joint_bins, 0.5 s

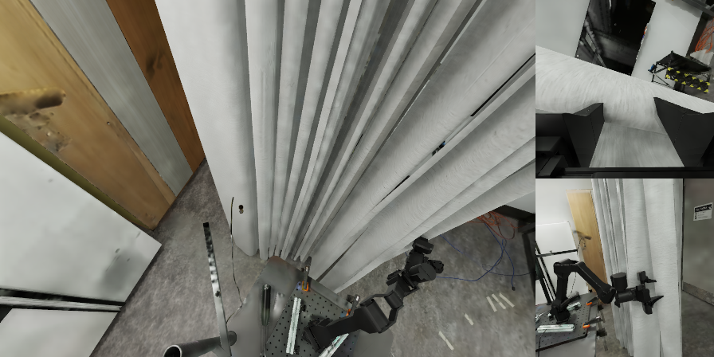R joints -29 118 67 49 -26 70, 534 -211 198, 100 -6 -3, -5 -33 -94, 63. Camera -38 193 1127, 43 28 -86, 54 -84 0

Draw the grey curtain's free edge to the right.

120 139 147 120 127 127 170
